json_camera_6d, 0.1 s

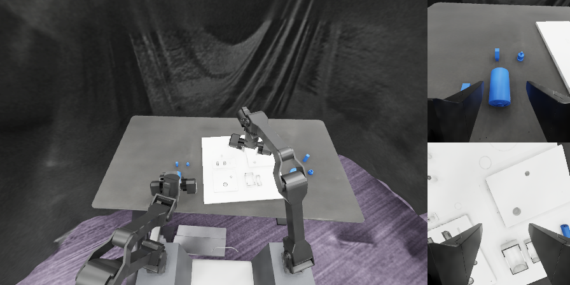R 172 44 901, 12 50 86, 94 22 -26, 54. L -169 166 864, -5 -31 95, 100 -6 3, 50. Camera 844, -2 -62 -78
{"right": {"position": [0.172, 0.044, 0.901], "rotation": [0.314, -0.836, 0.450, 0.942, 0.215, -0.257], "gripper": 0.054}, "left": {"position": [-0.169, 0.166, 0.864], "rotation": [-0.046, -0.947, -0.317, 0.998, -0.058, 0.029], "gripper": 0.050}}

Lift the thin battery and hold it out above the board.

{"right": {"position": [0.215, 0.069, 0.907], "rotation": [0.189, -0.824, 0.534, 0.976, 0.095, -0.197], "gripper": 0.054}, "left": {"position": [-0.169, 0.166, 0.864], "rotation": [-0.046, -0.947, -0.317, 0.998, -0.058, 0.028], "gripper": 0.051}}
